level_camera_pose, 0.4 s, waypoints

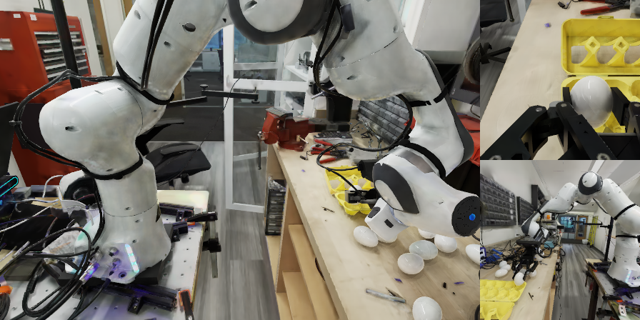R 350 420 638, -9 46 88, 100 0 10, 44. Camera 497, 1 44 90, 100 -2 0
R587605410491546588600500510044

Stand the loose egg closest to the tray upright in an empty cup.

R588609410491547588599500510030
